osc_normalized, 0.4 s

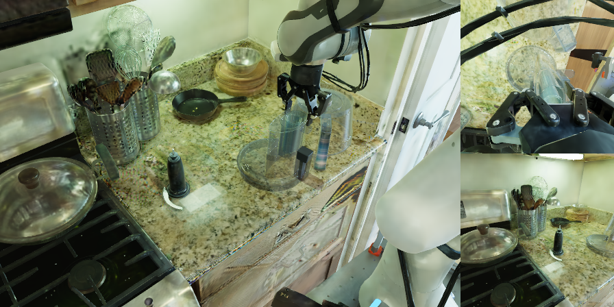R 421 -107 190, 2 2 -100, -98 -19 -3, 64. Camera -137 531 797, 60 -45 -66, -60 -80 0

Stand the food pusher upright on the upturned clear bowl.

[0.003, -0.006, 0.214, -0.002, -0.001, -0.007, 0.45]
